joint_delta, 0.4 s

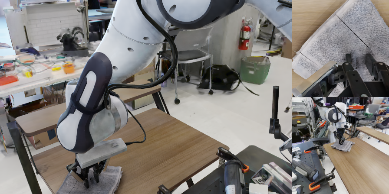R joints 31 51 -8 -105 14 155 15, 571 243 29, 0 0 -100, 0 100 0, 30. Camera -46 502 637, 71 -55 -43, -61 -79 0

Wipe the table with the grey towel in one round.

R456643489770486369495499
